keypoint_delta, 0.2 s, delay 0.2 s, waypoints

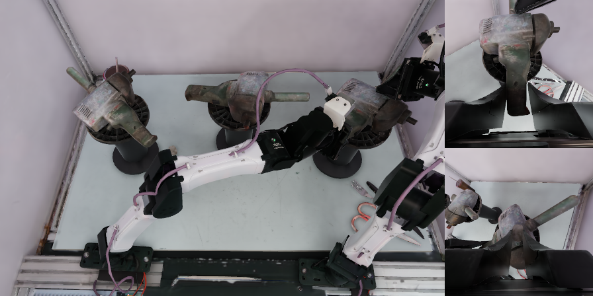R 394 651 573, -43 48 76, 89 35 28, 24. L 270 720 473, 76 31 57, 63 -12 -77, 47. Camera 967, -3 85 52, 100 4 0

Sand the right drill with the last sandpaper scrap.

R486508520522516503478500489 L498500501472505535530494465
